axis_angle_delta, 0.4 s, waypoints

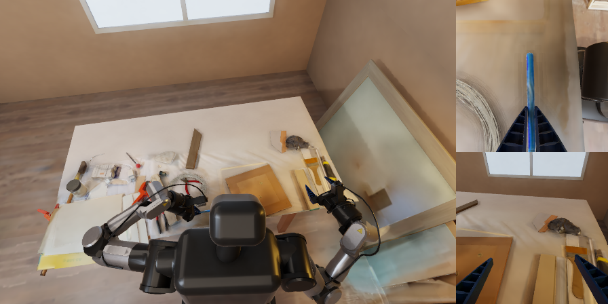R 341 -415 188, 90 35 -27, 37 -93 3, 101. L 269 145 45, 9 -49 -87, -99 -17 -1, 8. Camera -154 -12 1177, 57 0 -82, -2 -100 -2

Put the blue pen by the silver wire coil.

left position: -0.1 -0.1 -2.0; rotation: -0.53 0.76 0.38 0.4; gripper: 0.0
